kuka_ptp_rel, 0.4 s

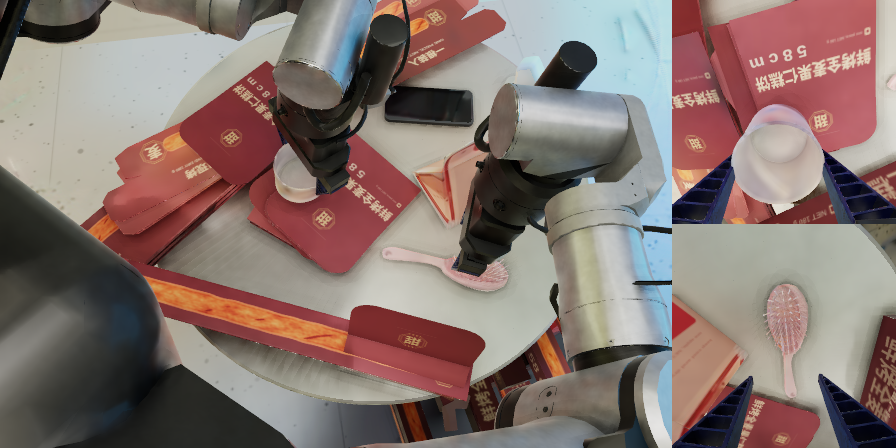R joints -54 -48 43 -79 -70 85 14, 408 -217 76, -2 6 -100, -94 -34 -1, 67. L joints -83 21 -74 -73 73 90 38, 371 17 101, 4 14 -99, -34 -93 -14, 77. Camera 70 -250 765, 35 25 -90, 57 -82 0

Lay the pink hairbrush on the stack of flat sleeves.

R: PTP_REL {A1 -0.23, A2 -0.31, A3 -0.03, A4 2.72, A5 0.02, A6 -0.18, A7 -4.94}
R: GRIP(67.6)
L: PTP_REL {A1 -0.27, A2 -3.38, A3 -0.60, A4 4.58, A5 -0.25, A6 -0.44, A7 0.76}
L: GRIP(75.2)
